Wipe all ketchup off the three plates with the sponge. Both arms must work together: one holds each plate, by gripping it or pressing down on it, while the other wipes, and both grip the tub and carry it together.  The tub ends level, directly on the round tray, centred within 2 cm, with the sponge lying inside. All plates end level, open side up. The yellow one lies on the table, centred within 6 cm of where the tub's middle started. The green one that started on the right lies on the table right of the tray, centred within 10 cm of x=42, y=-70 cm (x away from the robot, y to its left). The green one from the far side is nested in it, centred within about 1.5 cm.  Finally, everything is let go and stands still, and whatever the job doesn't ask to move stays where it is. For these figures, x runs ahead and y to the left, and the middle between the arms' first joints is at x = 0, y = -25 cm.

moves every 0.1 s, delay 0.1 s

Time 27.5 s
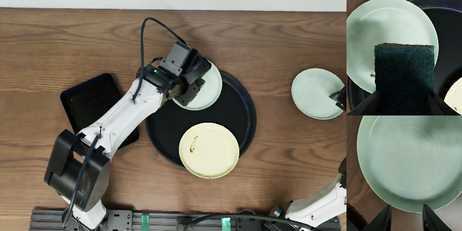C571 R616704329473590534569542442029 L510692336533589530572497430040

R419487520504469496500
R420486520504469495500
R420485520504469496500
R420485521505469496500
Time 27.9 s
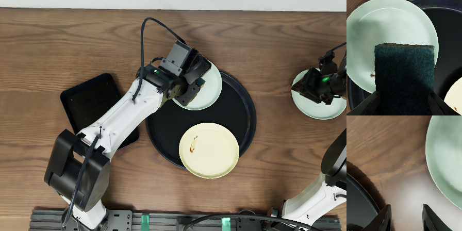C571 R589704335464590524585542468029 L510692336533589530572497430040

R423484525506469496500 L499502505502495499490
R423487527506469496500 L499503510505491498490
R428494525504471497500 L497505518510482497490
R433496522503473497500 L495506523514474497490
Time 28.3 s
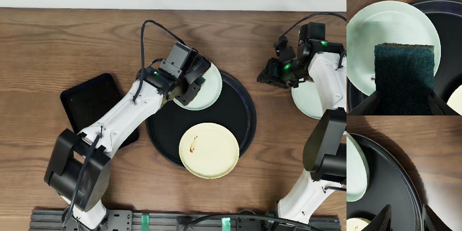C571 R562701342460590514591541499029 L511693339534587535575498433040

R450495518504478497500 L492504520513474497490
R463494515504483497500 L492502515510477498490
R480493510504490498500 L492498510506484499490
R491494508504494498500 L495496507504490500490
